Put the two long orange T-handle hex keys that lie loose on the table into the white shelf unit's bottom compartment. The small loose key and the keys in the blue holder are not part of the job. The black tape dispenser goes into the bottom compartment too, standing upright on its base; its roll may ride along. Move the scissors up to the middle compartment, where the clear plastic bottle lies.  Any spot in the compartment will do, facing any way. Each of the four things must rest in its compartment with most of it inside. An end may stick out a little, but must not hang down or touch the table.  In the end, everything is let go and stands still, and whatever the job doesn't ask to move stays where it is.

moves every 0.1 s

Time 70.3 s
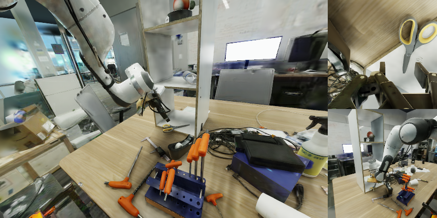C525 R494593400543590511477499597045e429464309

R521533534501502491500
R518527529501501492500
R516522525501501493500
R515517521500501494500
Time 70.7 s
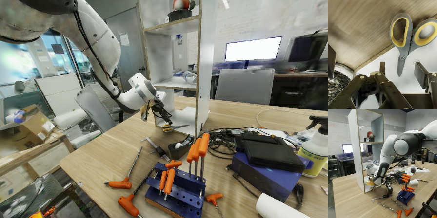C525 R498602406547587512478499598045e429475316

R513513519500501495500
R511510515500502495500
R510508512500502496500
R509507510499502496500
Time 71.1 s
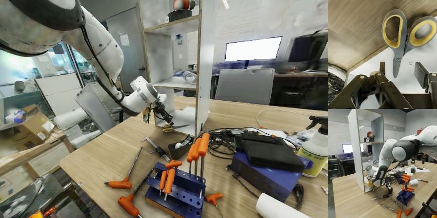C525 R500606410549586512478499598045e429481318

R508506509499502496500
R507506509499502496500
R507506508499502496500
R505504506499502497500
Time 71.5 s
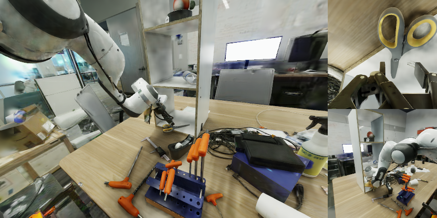C525 R501608412551585512478499598045e429484319

R504503504499502497500
R504501502
R504499501
R503499501
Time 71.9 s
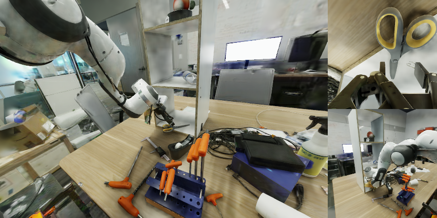C525 R501608413552585512478499598045e429486319

R503498501
R502499501
hold
hold
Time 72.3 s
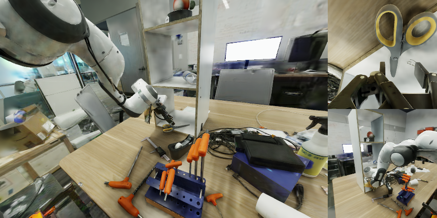C525 R502608413553584511480501598045e429486320

hold
hold
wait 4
R505508501500499501500
R510515503
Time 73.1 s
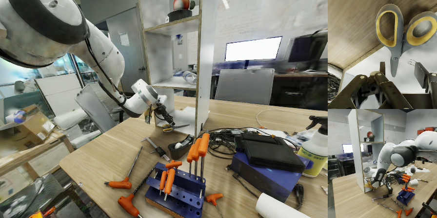C525 R502608413554584510480501598045e429487320

R513522504500498501500
R515526505
R512526506501497501500
R509524507501497501500
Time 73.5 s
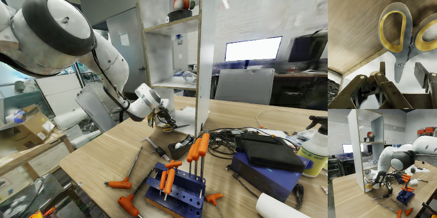C525 R506615412554583509480502598045e431493320

R504516507501497502500
R502509508501497502500
R501504507501497502500
R500502506501497502500
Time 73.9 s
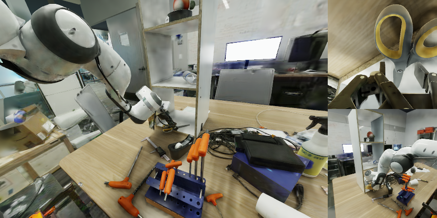C525 R507618413555583510480501598045e432497321

R500502504501497502500
R500502503501497502500
R500502503501498502460
R500502502501498502460
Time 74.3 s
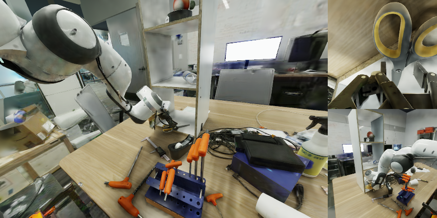C525 R507618414553584511478501598038e432497320

R499502502501499501460
R499501501500499501467
R498501500500500500476
R498501500500500500479
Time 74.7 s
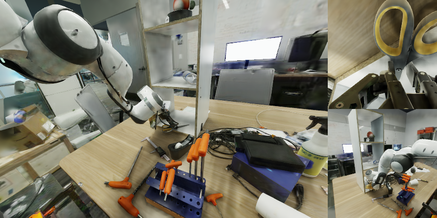C525 R507618414553584512477500597021e433497320

R498501500500500500479
R498501500500500500479
R498501500
R498501500
R498501500
R498501500
R495492495
R492484489
R489476483
R488468477
R493467477
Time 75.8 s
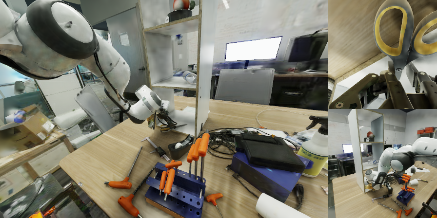C525 R504616414552585514475499597021e431493320

R496470478499503499490
R499476481499503499490
R501482483
R503486486
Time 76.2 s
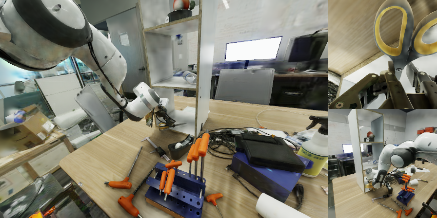C525 R503612412551585513476500597021e430488320

R504487488
R504487489
R504486490
R503488491
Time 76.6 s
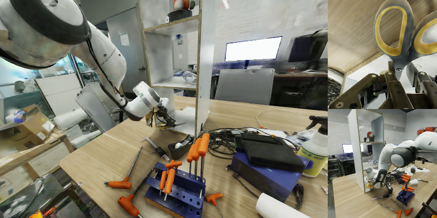C525 R503611410552585512477500597021e429487320

R501491492
R500496495
R499500497
hold
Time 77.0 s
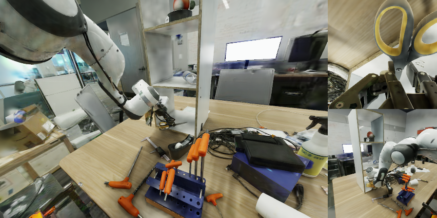C525 R503609408553584511478500598021e429484319

R501502501
R501502502
R502501503
R502501503
R502501503
R502501503
R501501503
R501501503
R501501503
R501501503
R501502502
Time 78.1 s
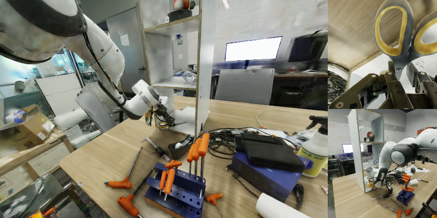C525 R503608409553584512478500598021e428484319

R501502501
R501502500
R501502500
hold
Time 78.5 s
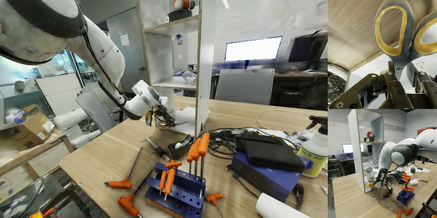C525 R503609409553584512478500598021e428484319

hold
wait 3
R496491495
R492483490499500501490
R484465480498500502490
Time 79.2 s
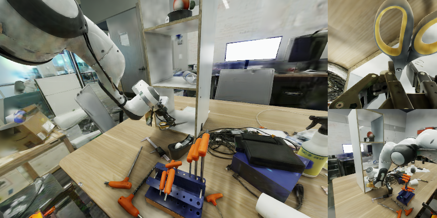C525 R504608409553584512478500598021e428483319

R475448470497499503490
R468434463497499504490
R471446465496499504490
R469444461496499504490
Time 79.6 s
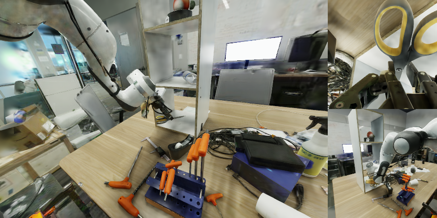C525 R499593406552585513477499597021e425470314

R469443458495499503490
R468437457494500503490
R467430458494500502490
R472446464495500502490
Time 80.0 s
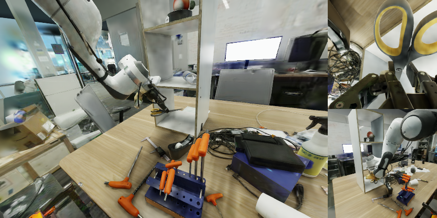C525 R494577400551585512477500597021e421456306

R472445465495499502490
R473444465496499502490
R473436466496499501490
R473429469496499501490
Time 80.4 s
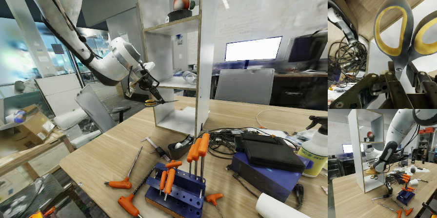C525 R489560396551585512477500597021e418445296

R472425471497498501490
R477432480497495501490
R483442487497492501490
R492457500497488500490
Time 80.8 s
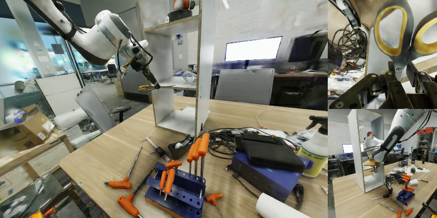C525 R485539396551585515473500596021e417436285

R498469511497485501490
R504482523497482501490
R509489533498480501490
R514497541499480501490
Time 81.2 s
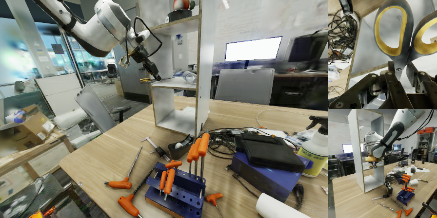C525 R487532402549584522457501590021e418436284

R517505545500480501490
R519511548500480501490
R519514549500480501490
R520514550500480501490
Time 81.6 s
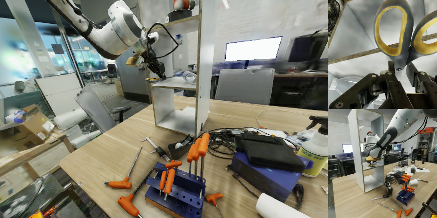C525 R493533414544584531440501580021e423441291

R520513550500480500490
R519513550501481500490
R517512547501482501490
R513509538501486501490
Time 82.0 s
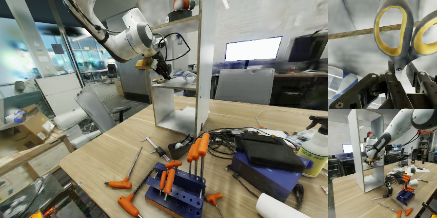C525 R499537426538584539427502568021e430449298

R511508533501489501490
R508507529501491501490
R505507526501492501490
R502505520501494502490
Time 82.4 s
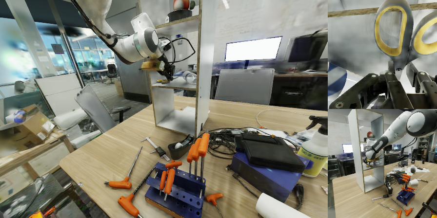C525 R503539433535584542422502563021e435456302

R501506516500496502490
R501505513500497502490
R500506512500497502490
R500506511500497502490
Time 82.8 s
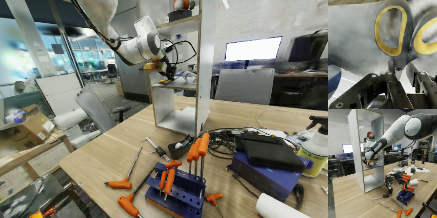C525 R505541436535583543421501561021e436459304

R499505508500497502490
R499505508499498502490
R499505508499498502490
R498505507499498502490
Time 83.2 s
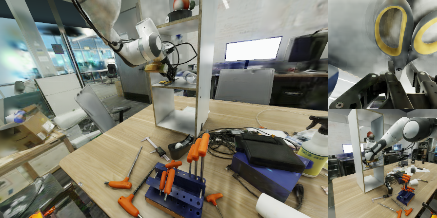C525 R506542437535583544420502561021e437461305

R497504505499498503490
R496503504499499503490
R495502502499499503490
R495502502499499503490
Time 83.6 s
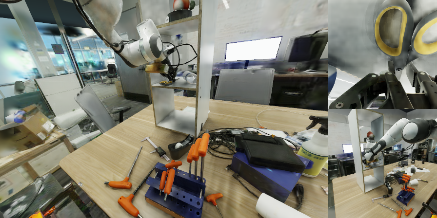C525 R506543438535583544420501560021e438462306

R494502501499499503490
R494502501499499503490
R495501500
R497501500
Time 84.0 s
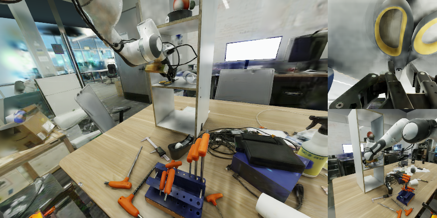C525 R505543439533584544420500560021e438463306

hold
hold
hold
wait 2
R500499500
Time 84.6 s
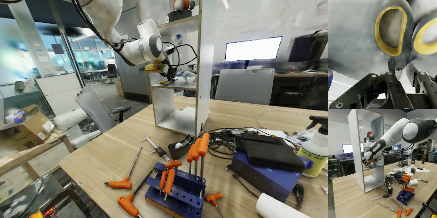C525 R505543439532584544420500560021e438463306

R500499500500500500517
R500499500500500500517
R500499500500500500517
R500499500500500500510
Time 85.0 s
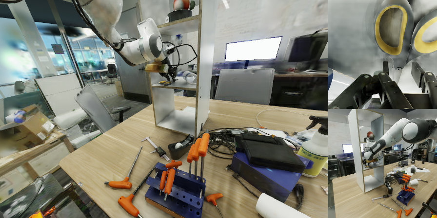C525 R505543439532584544420500560037e438463306

hold
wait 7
R499491498501500499500
R498482497502500498500
R496473494503500497500
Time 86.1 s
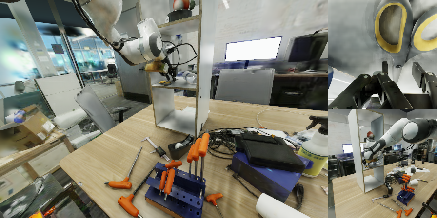C525 R505541439532584544420499560038e438462305

R494467490504500496500
R490471477505499497500
R486478463506498498500
R484489450506498499500
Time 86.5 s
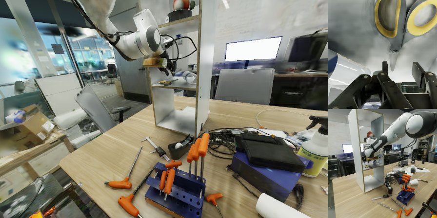C525 R504533437533580549419498559038e436456301

R483495440505499500500
R481499436505499501500
R481504434505499501500
R480508435504500501500
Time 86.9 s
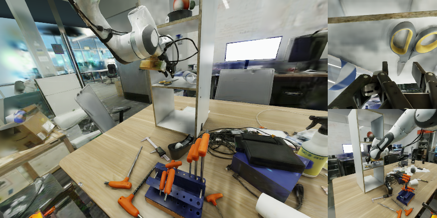C525 R502534423533578553419495558038e434446293

R481511436504501501500
R483515439503502501500
R486518441503503501500
R488519444503503501500
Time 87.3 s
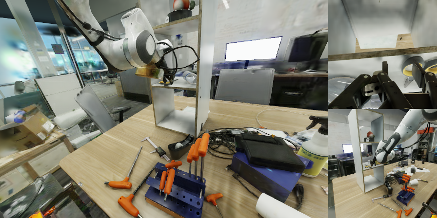C525 R499540409533578554420493559038e432441287

R490522447503505501540
R491525450502505501540
R491526453502506501540
R492527457502506501534
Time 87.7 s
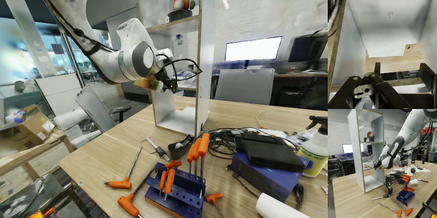C525 R500550396535578552422494562063e431440285

R493528460502507501525
R494529463502507501516
R496533466501508501507
R498535468501508501500
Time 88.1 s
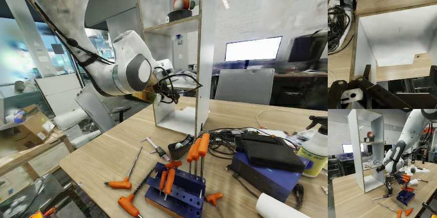C525 R500560385537579548426494567084e429441288

R500537470501508501500
R502537472501508500500
R503538472501509500500
R504538474500509500500
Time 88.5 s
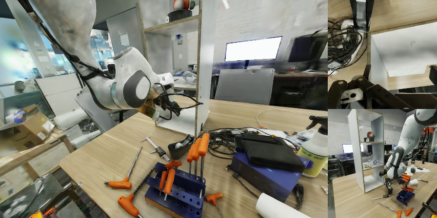C525 R501573376540581543431496572084e429445293

R504538475500508500500
R505538477500508499500
R506538477500509499500
R506537478500509499500
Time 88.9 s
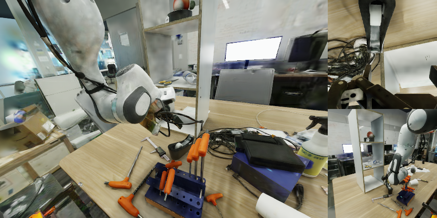C525 R503586369542583536437498577084e430451300

R505533482501508498500
R506526486501506498500
R506520491501505498500
R507515494502505498500
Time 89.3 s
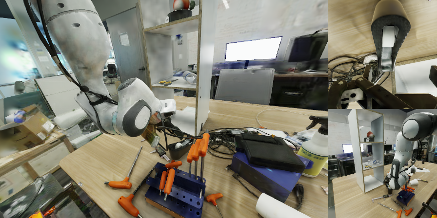C525 R504596363543584532441500581084e430457305

R506507498503504498500
R505505499503504498500
R504504499503503498500
R504503498503503498500
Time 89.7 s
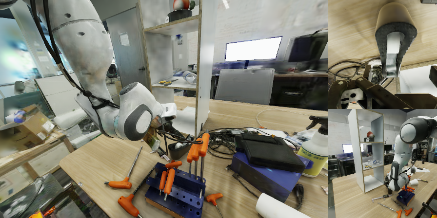C525 R505599362544585530443501582084e431460307

R503503498503503498500
R503504498503503498500
R503504498502503498500
R503502499503503498500
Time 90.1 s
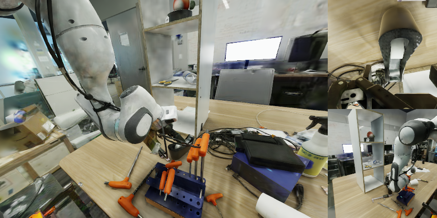C525 R505602360545585529444502583084e431462308

R503499501503502498500
R502497502503502498500
R502495502503502498500
R501494502503502498500
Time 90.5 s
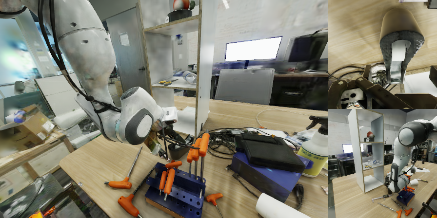C525 R506603360545585528445502583084e431463309

R501494502503502498500
R500496501503501498500
R499498499
R499499497
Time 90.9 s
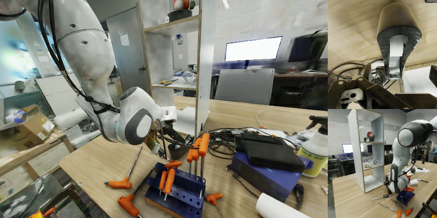C525 R506601361547583530446500584083e430463309

R499500496
R499499497
R498499498
R498499499
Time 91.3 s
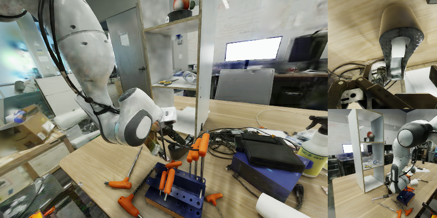C525 R506602361547583530446501584083e430464310

R498499500
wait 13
R504508503
R509516505
R512524507
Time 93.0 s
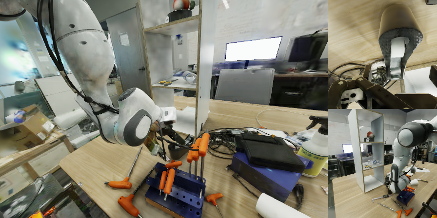C525 R506602361547583530446500584083e430464310

R515530509
R516534510
R515535511
R513532510
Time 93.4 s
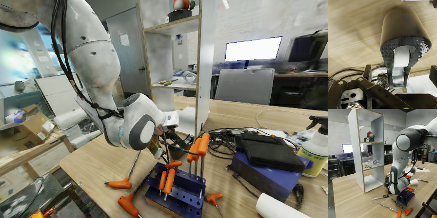C525 R508608361547583529446501584083e432469312

R512529510
R510522509
R508516508
R507512507
